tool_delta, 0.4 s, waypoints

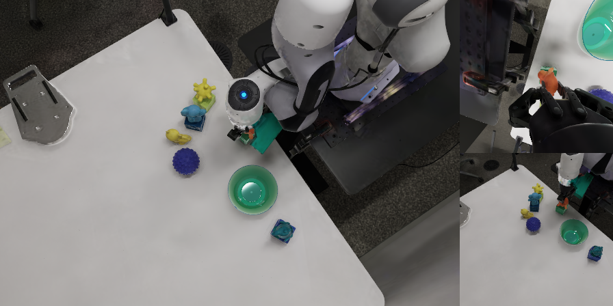R 49 1094 309, 6 99 9, -62 11 -77, 35. Camera 1212, 0 98 20, 100 0 0

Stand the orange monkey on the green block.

R499500499500499500524
